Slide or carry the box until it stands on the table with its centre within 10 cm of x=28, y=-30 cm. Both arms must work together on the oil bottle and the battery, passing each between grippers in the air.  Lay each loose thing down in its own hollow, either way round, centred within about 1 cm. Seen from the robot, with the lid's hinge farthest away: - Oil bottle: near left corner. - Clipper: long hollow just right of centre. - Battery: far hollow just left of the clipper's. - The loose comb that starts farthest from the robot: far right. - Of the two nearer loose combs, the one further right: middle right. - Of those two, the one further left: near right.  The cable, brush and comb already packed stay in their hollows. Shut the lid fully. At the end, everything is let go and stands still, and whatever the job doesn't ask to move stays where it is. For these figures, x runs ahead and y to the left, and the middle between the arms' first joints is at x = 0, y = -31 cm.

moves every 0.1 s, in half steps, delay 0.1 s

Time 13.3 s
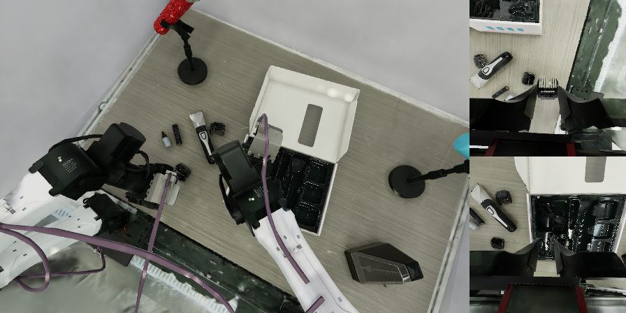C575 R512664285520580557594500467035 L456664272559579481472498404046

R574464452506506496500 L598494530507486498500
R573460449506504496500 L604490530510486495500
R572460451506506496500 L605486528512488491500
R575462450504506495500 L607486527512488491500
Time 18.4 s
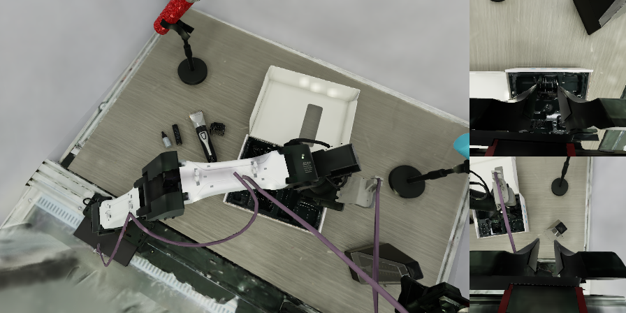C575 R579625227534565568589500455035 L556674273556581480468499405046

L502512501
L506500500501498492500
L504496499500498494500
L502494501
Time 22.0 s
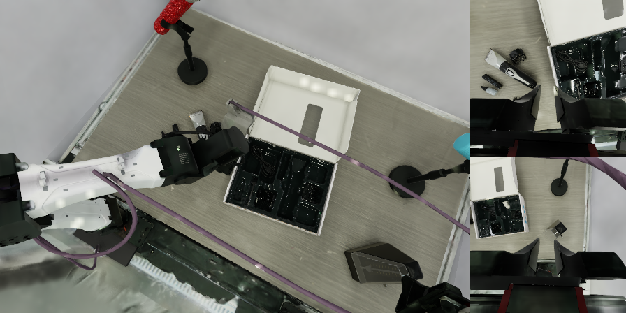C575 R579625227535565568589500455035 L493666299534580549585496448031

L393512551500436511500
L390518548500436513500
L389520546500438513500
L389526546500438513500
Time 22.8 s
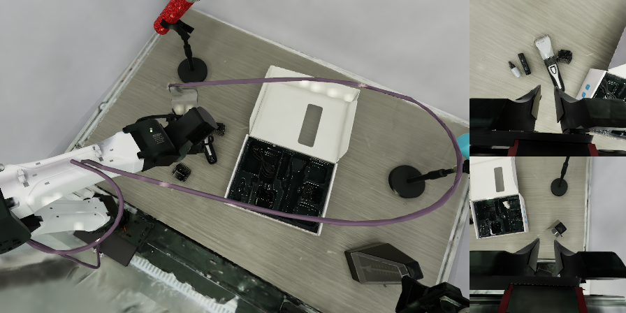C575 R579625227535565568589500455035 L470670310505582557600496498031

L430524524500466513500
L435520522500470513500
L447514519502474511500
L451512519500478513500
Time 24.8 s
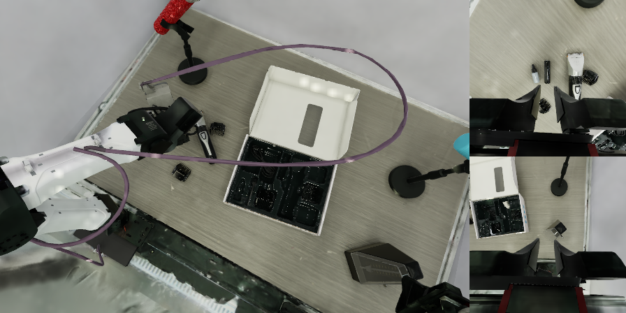C575 R579625227535565568589500455035 L454675316483581556596501529031

L504496501
L506496502
L506496502
L506496502
L506496502
L506496502
L506496502
L506496502
L504498501
hold
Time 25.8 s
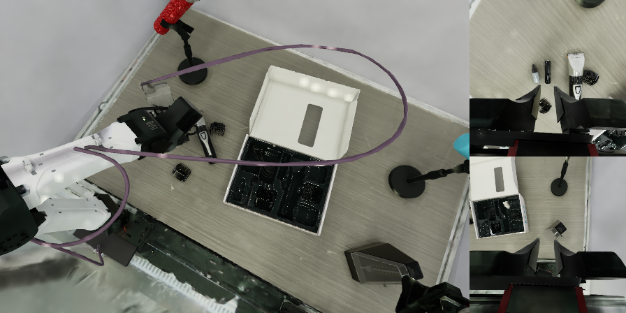C575 R579625227535565568589500455035 L454675316482581556596501529031

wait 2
R497476503 L501516504
R494452504 L498532512
R474460525497496509500 L496548518
R452488540491492520500 L491566520
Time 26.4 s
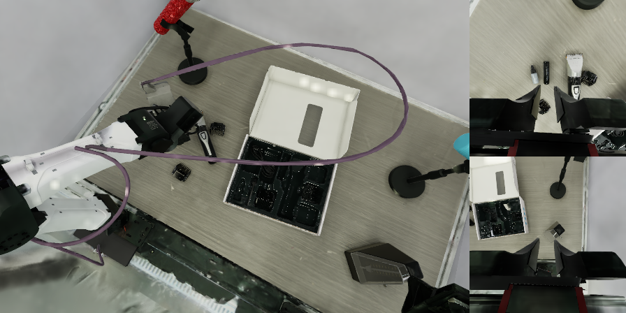C575 R580619228536563569589499455035 L454676317483581556596500529031

R432526550485492531500 L492570512
R430544548480496533500 L497566508
R435542545482502532500 L503554503499506497500
R437534546485504531500 L504546501
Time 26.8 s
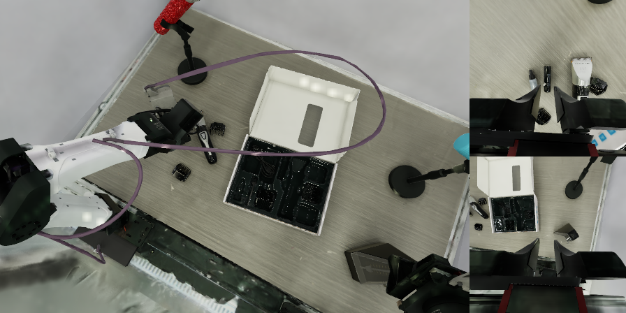C575 R570621238520571568593507465035 L453684319481581555595502530031

R439530548486504529500 L502534501
R437526552488502528500 L498530499
R436526556488500528500 L497524497
R435526558488500528500 L494522494
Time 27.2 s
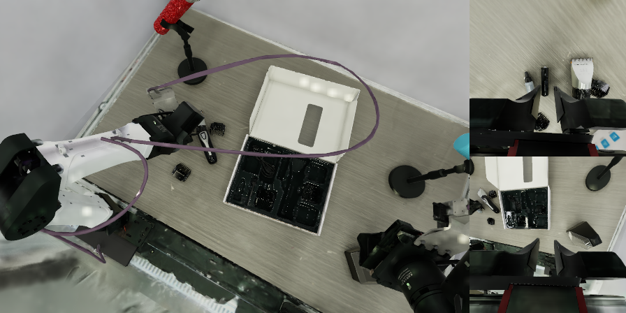C575 R561627246507578562593517468035 L454687320483581557595500530031

R434522562490498528500 L494520492495504502494
R433520563492496529500 L493518491495504502494
R431520565494494530500 L493518491495504502488
R426520565494494530500 L493518491495504502488
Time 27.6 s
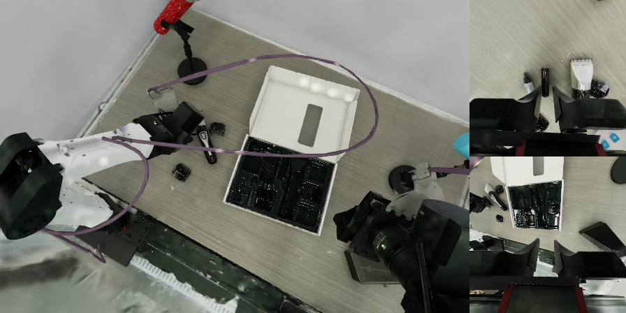C575 R552632255496583555592525468035 L454688320483581557596500530025

R422518566493492532500 L493516491495504502488
R420516565493492532500 L496512494497502501490
R420516565493490532500 L494486492497502501494
R421518563493490532500 L494460492496500501494
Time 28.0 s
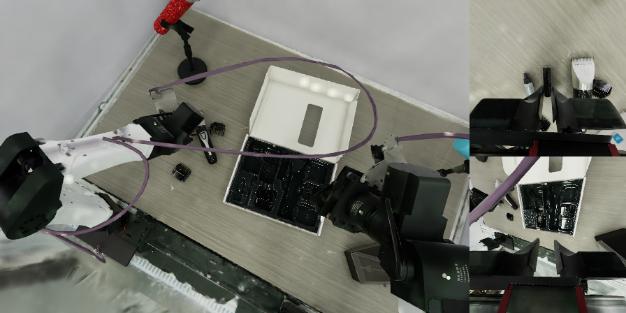C575 R543636266484585551589535471035 L454688320483581557596500528017

R419518563491490533500 L503434486496504494494
R417518560491490533500 L514410484497508490504
R416516559491488533500 L540398482502514477500
R416516558491488533500 L557400476502520469500
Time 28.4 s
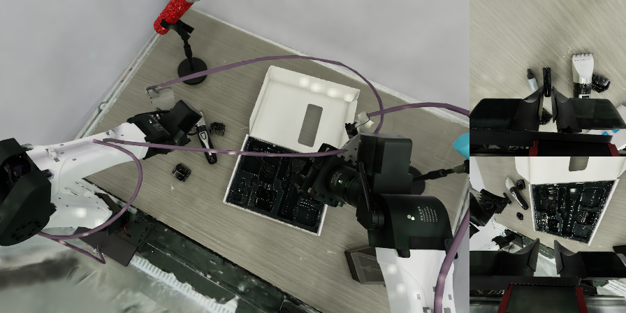C575 R533641276470584545585545473035 L454683318486583555596499526017

R416516558488488534500 L570420463501526462500
R416516558488488534500 L582432453500532458500
R413516554488488534500 L593438452499536453500
R412516552486486533500 L595440453500536451500
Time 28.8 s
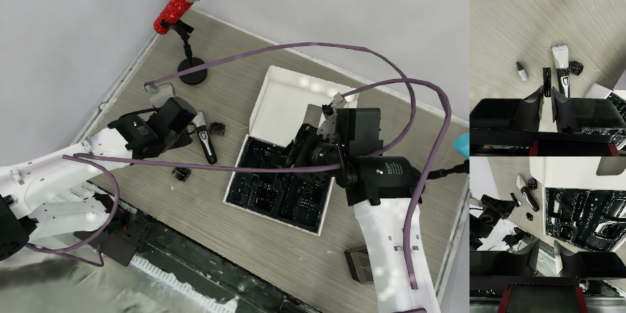C575 R523645287457581540580554475035 L462673314505583555597483516017

R413514550486486533500 L597444453501536449500
R414514551486486533500 L599444452501538448500
R420514540484488533500 L603440454502538446500
R426512529486488529500 L605434454505538444500
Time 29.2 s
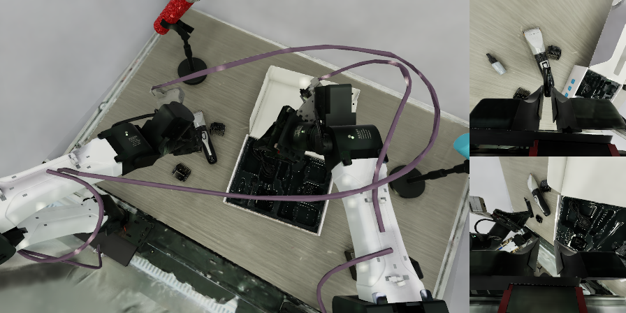C575 R513649298445576534574563477035 L473669307530581550593464502017

R443504512488490523500 L583442468505528455500
R460496494490494516500 L576440470506526458500
R474490484490496511500 L568440475506522460500
R479488482493496508500 L566438474505522461500
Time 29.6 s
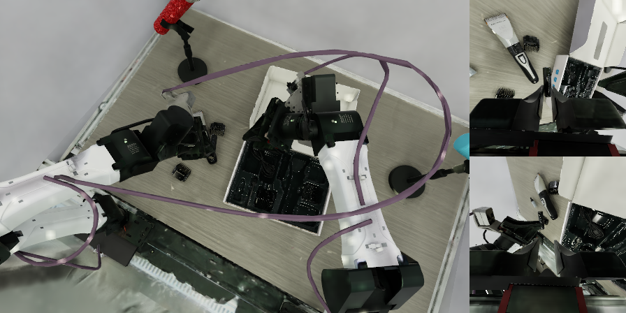C575 R507652303438573530570568478035 L482666303547576545587451493017

R481490483493496508500 L559440476506518464500
R481494481491496507500 L554440479507516468500
R483496481492498506500 L549444481506514470500
R488498485492498504500 L544446484505512472500
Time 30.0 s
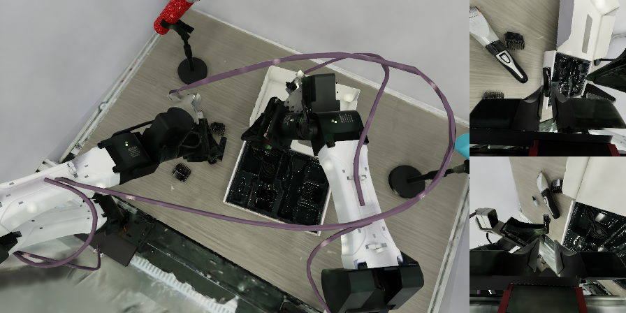C575 R506650302436571529568570477035 L488663300559570541580442485017

R494500492 L541446485505510472500
R500500494 L539448484505510474500
L538450484503510473500
L538450484503510473500
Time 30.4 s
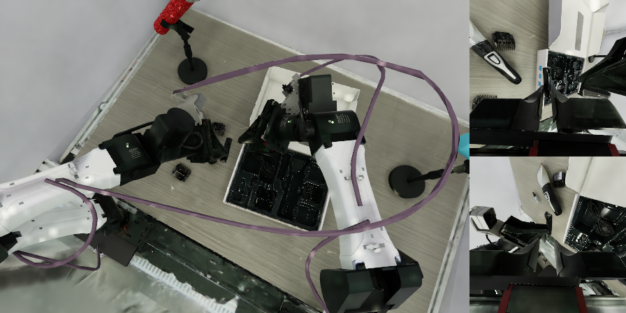C575 R504650301435571526567570476035 L491661299564566539576438482017

R503500503 L532454486504508478500
R503500503 L527456488503506480500
L523458489504504482500
R503500503 L522460491504504482500
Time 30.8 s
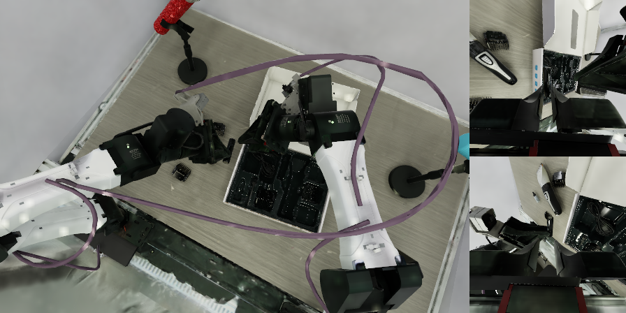C575 R504650300435571526567570476035 L493660298567564538574435481017

L520460492503504484500
L520462492503504484500
L517464493503502486500
L514470496502502488500
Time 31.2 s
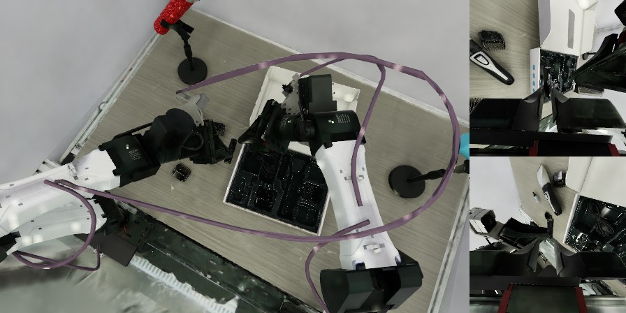C575 R504650301435571526567570476035 L494658298569562537571433480017

L509480499503500492500
L504490501
L501496503
hold
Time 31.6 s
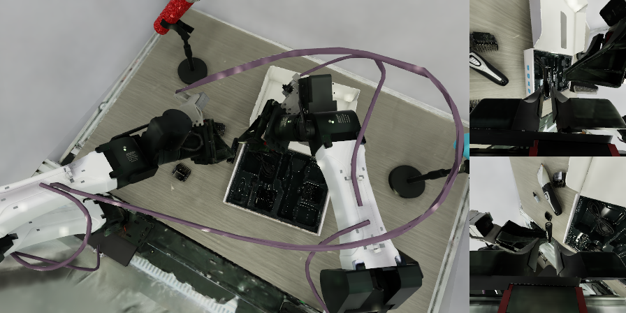C575 R504650301435571526567570476035 L495655297572559537568430479017

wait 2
R491512501
R485522501
R477534500
R469544498
R472542495
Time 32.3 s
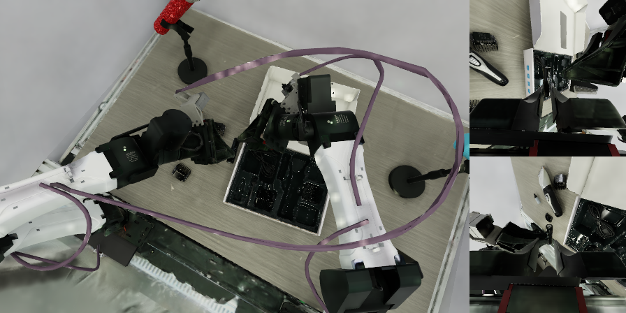C575 R503651301434571527566571476035 L495655297572558537568430479017

R473534499
R479530505
R482534504
R482536502
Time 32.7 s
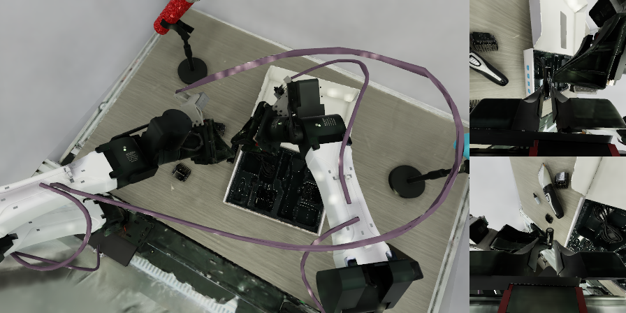C575 R500654302434570527566571477035 L495655297572558537568430479017

R483540500
R483540500
R485540499
R488538498
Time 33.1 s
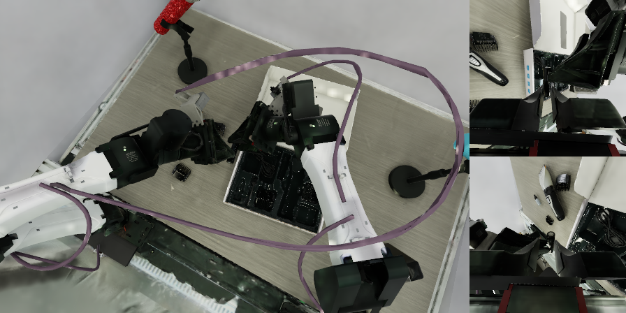C575 R498655303434570528566572477035 L495655297572558537568430479017

R488538498
R491534497
R493532495
R494530494495500496494
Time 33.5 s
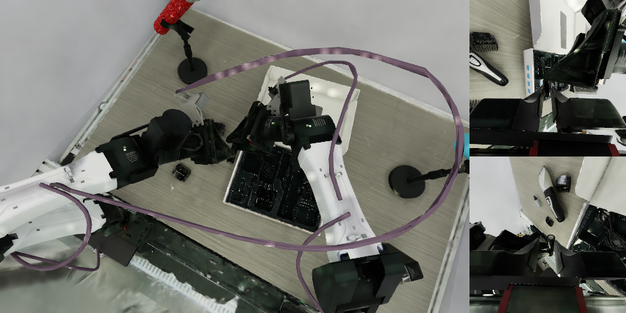C575 R497657303434570528566572477035 L495655297572558537568430479017

R494528492497500497494
R496528492497500497488
R494524492497500497488
R497510497499500497488
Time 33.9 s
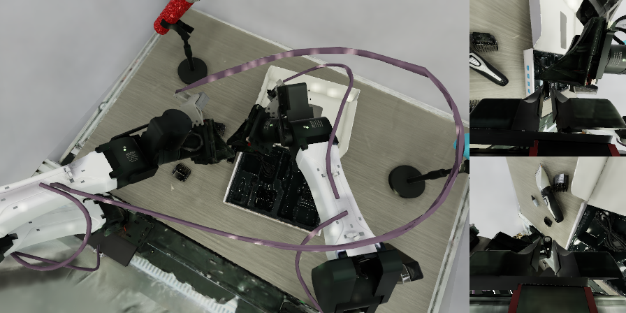C575 R496660302435571526567571476025 L495655297572558537568430479017

R499502502501500498488
R502502501501500498490
R504502501500500500490
R504502501500500500494
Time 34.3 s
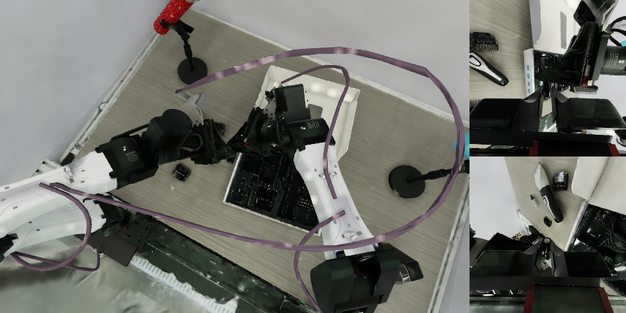C575 R496660302435571526567570476018 L495655297572559537568430479017

R504502501500500500494
R504502501500500500494
R504502501500500500504
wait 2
L500500500500500500520
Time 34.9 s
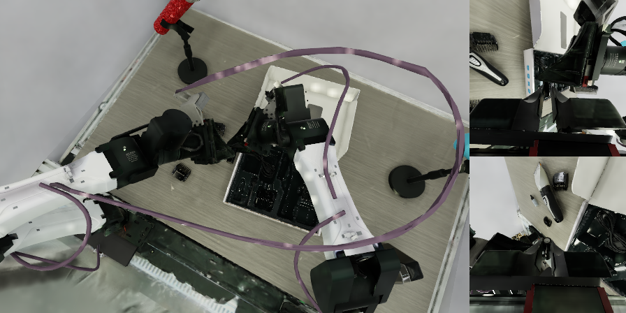C575 R496660302435571526567570476018 L495655297572559537568430479017

L500500500500500500520
L500500500500500500516
R499496497
R499492497 L498504499
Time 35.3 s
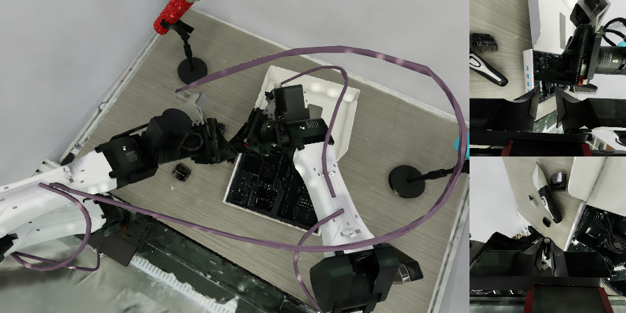C575 R496661302435572526567570475018 L496654297572558538568430478036

R497492497 L498504499
R499492497 L498504499
R499492497 L480490491
R498492499 L462476480
R498490499 L436480482499494510506
R498492499 L420498487495486521506
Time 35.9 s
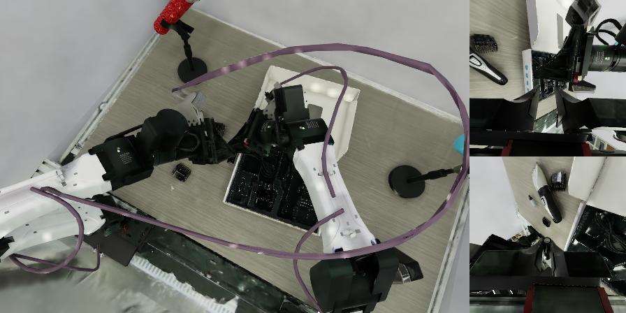C575 R496662302435572526567570476018 L494650296574556539566429477036

R517480493501500498500 L411536507491476537505
R534468489500500494500 L407564523490468547500
R555480483495500479500 L404576532490462554500
R575488486492502468500 L401578533492460554500
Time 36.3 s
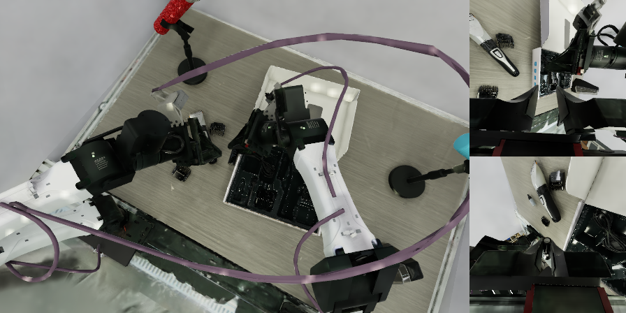C575 R497662301436573524569568475018 L484650296564563544574435483041

R586494492492502455500 L403572536492458554500
R588510491490502450500 L402574538492458554500
R590534485483502445500 L399574539492456554500
R594554480478502441500 L398572536492454554500
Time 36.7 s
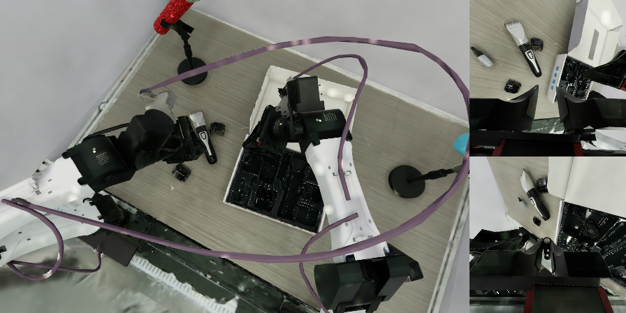C575 R507659301449582525579556475018 L473658301542574552588453496041

R598560479476502441500 L398566536494454553500
R598552479478504441500 L400562533495454551500
R578534483484502454500 L419546525494464540500
R573526485485504459500 L425542520496466537500
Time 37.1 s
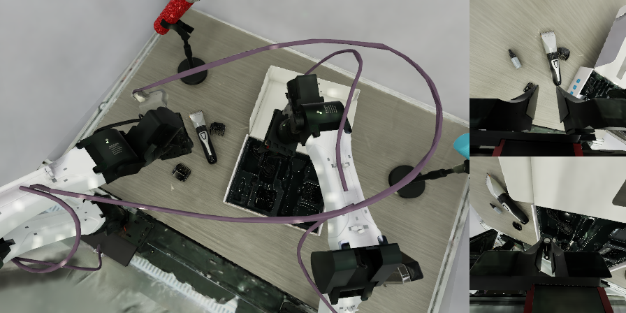C575 R518666299470594518590534471018 L462666306516581556595473513041

R566522487486502461500 L430536518497468533500
R563522490487502464500 L433536517497468533500
R557522488488502468500 L436534514496472530500
R551520486488504473500 L442530509495476528500
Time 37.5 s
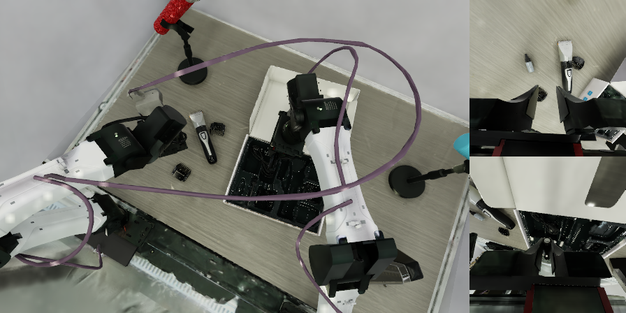C575 R525668299484598514594519471018 L456670309500582557596484523041

R546514491490504475500 L447524507496478524500
R541512493491504478500 L449522506496480522500
R538512494493502478500 L452522504496480522500
R537514492490502480500 L452522504495480521500
